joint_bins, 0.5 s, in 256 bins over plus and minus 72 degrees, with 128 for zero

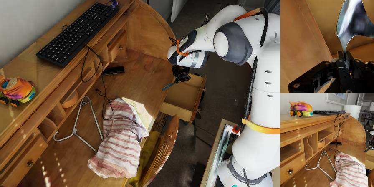R joints -40 32 -5 -120 26 152 -139, 420 -409 51, 14 7 -99, -94 33 -11, 10. Camera 236 414 963, 29 -54 -79, -88 -47 0

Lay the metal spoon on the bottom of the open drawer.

113 156 135 147 124 133 120 0
